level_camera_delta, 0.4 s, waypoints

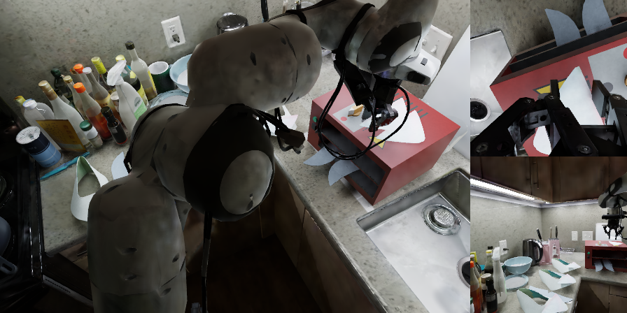R 284 599 552, 0 100 1, -15 -1 99, 39. Camera 862, -8 79 61, 99 10 0

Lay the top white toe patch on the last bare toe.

R322512478500505500461
